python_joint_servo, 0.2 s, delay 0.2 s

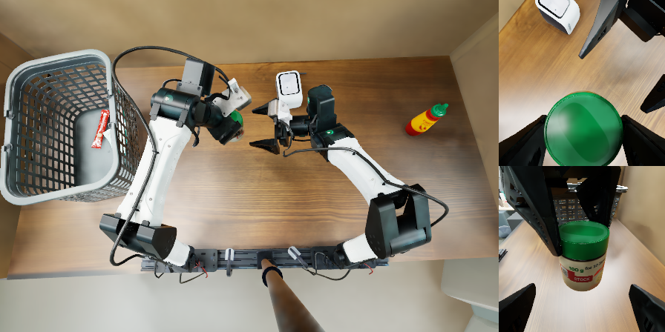R joints 17 98 65 2 -64 -30, 363 18 239, 10 97 -22, 99 -10 4, 98. L joints -17 99 105 -72 18 34, 367 88 265, 29 -41 -86, -82 -57 0, 67. Camera 43 34 905, 29 1 -96, -2 -100 -2
right.servo_j([0.288, 1.715, 1.133, 0.038, -1.115, -0.521])
right.gripper.move(0.098)
left.servo_j([-0.293, 1.734, 1.841, -1.258, 0.309, 0.593])
left.gripper.move(0.067)

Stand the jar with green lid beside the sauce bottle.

right.servo_j([0.290, 1.719, 1.136, 0.042, -1.112, -0.521])
left.servo_j([-0.291, 1.722, 1.848, -1.251, 0.319, 0.602])
left.gripper.move(0.027)
